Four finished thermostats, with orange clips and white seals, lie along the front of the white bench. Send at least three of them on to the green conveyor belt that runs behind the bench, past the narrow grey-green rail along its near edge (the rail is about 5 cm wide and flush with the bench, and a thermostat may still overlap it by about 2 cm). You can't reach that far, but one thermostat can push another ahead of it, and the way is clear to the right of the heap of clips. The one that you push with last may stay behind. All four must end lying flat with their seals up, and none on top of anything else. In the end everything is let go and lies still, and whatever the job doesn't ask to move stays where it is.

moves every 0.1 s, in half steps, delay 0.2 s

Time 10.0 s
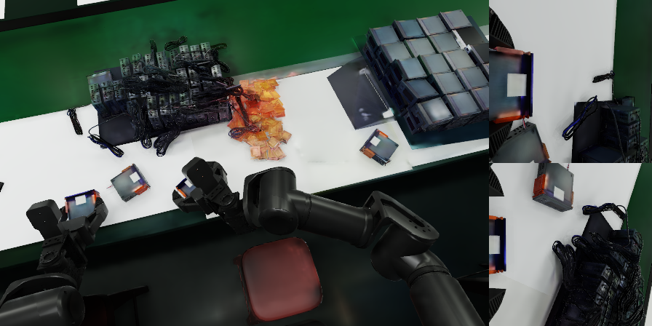C568 R463706326442561554568500573095e578668273 L395709310477561576596499529079e433691193

R502534499500498498500e505496503
R503532503
R503530503
R502532500
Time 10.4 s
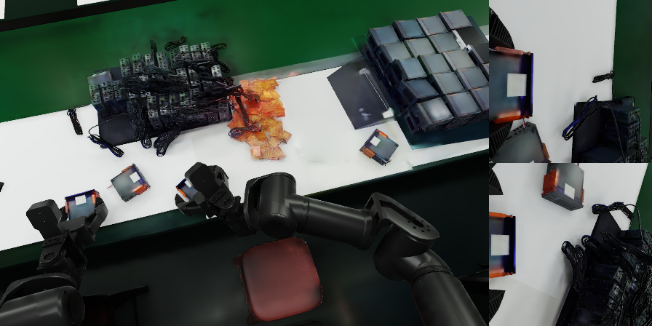C568 R463712326442561554568499574095e578669273 L395709310477561576596499529079e433691192

R503534497
R502532499
R500520498498500500467
R500510498498500500467
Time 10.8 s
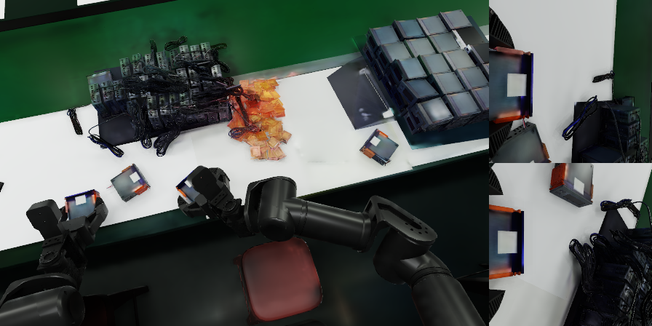C568 R463718326442561554568499573095e579670272 L395709310477561576596499529079e433691192

R498502500500498500471
R500502500500500500483
R500502500500500500483
R500502500500500500483
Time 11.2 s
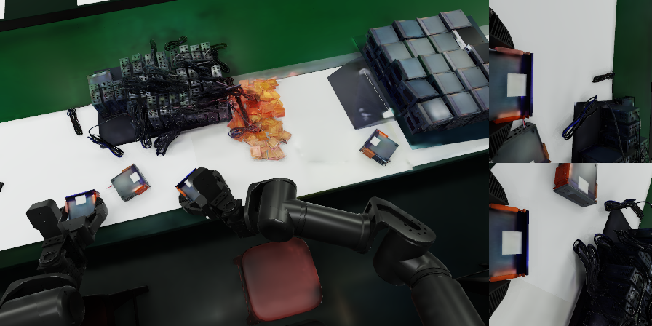C568 R463719326442561554567500574079e579671272 L395709310477561576596499529079e433691192

R500490500
R500478500
R500468500
R499458506e505478515
R497458505e504476517
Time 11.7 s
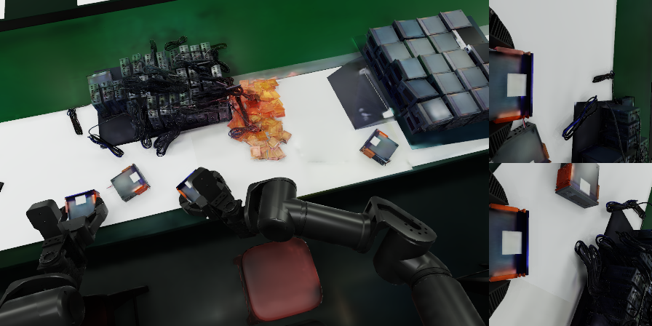C568 R464717325442562553567500574079e579670273 L395709310477561576596499529079e433691192

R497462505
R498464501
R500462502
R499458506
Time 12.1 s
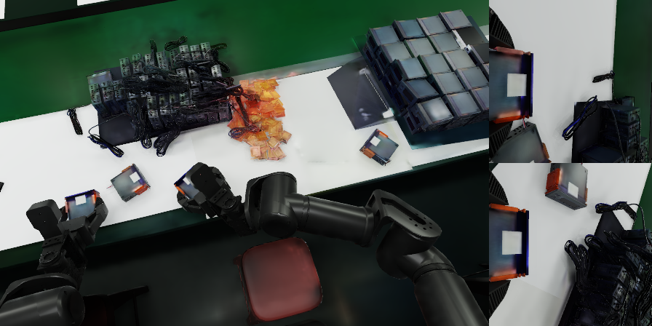C568 R464711325442562553567500574079e579666275 L395709310477561576596499529079e433691192

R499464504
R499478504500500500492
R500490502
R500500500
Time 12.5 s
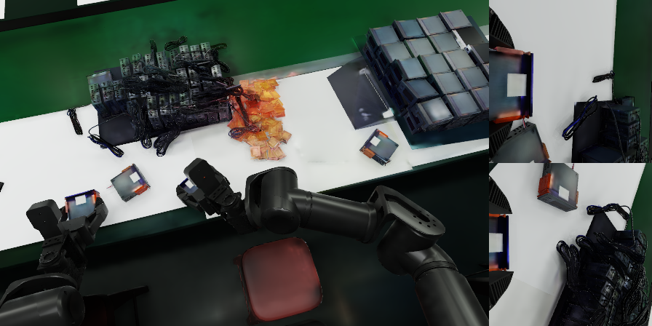C568 R463705325442562553567500574062e579665276 L395709310477561576596499529079e433691192

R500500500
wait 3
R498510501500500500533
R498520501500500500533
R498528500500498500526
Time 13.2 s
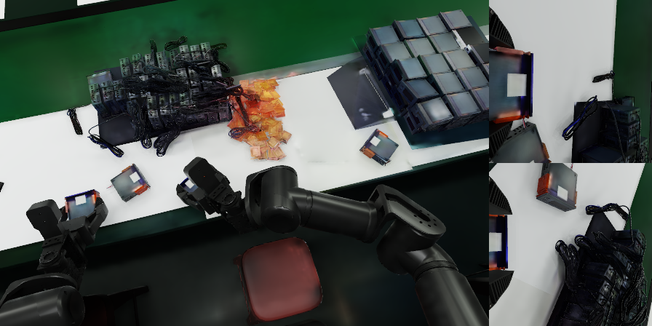C568 R463705326442561554568500574068e579665276 L395709310477561576596499529079e433691192

R498526500500498500511
R500522500
R498520500
R498516500
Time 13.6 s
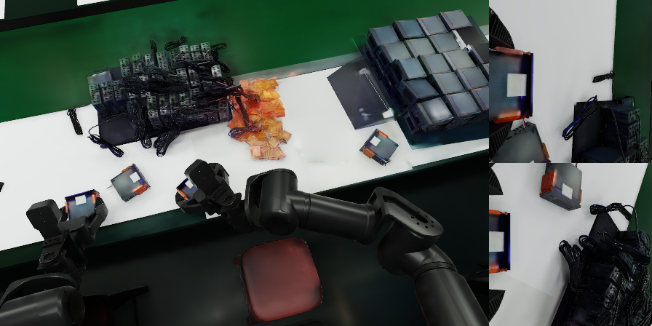C568 R463710326442561553567499574095e579666275 L395709310477561576596499529079e433691192

R498514500
R498514500
R499514498e501494504
R499514498e501492504
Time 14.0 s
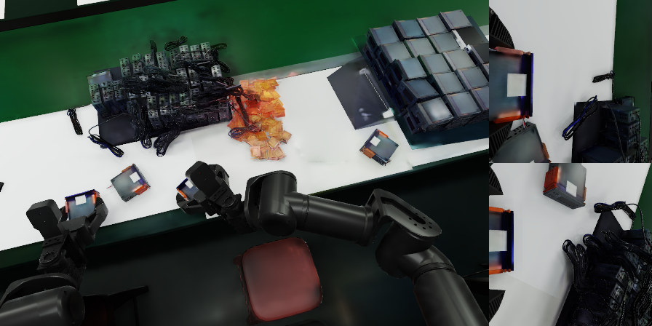C568 R463713327442561553567499574095e579666275 L395709310477561576596499529079e433691192

R501510504
R501508504
R500508502
R500508502
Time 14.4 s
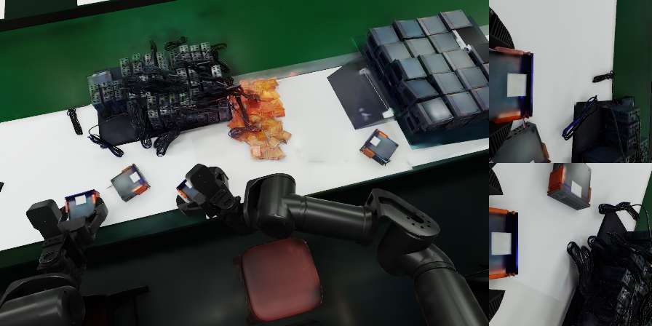C568 R463715326442561553567500574095e579666275 L395709310477561576596499529079e433691192

R498508500
R498508500
R499508498
R498508500
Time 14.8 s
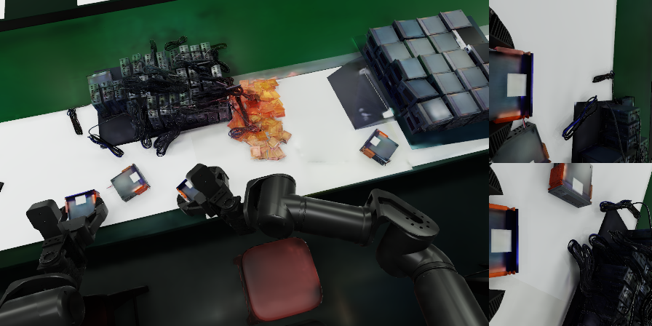C568 R463716327442561553567500574095e578666275 L395709310477561576596499529079e433691192

R498508500
R498506500
R499508498e501492504
R499508498e501492504
